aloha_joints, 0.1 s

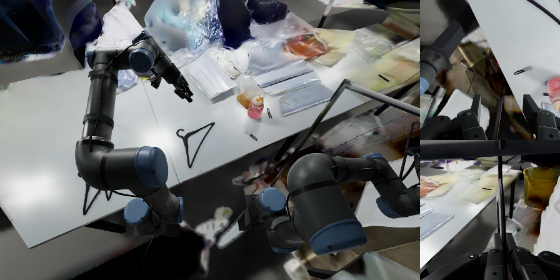R joints -174 -87 -117 -2 130 -17, 90 -867 451, 70 -63 -33, -67 -74 -1, 7. L joints -91 -95 -71 -118 59 -87, 457 33 448, -23 -51 -83, 97 -6 -23, 47. Camera -181 -19 1086, 52 -3 -85, -8 -100 -1
[-1.580, -1.666, -1.247, -2.061, 1.033, -1.526, 0.54, -3.041, -1.517, -2.038, -0.029, 2.263, -0.294, 0.08]

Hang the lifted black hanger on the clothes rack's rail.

[-1.580, -1.666, -1.247, -2.061, 1.033, -1.526, 0.55, -3.041, -1.517, -2.039, -0.028, 2.263, -0.294, 0.05]
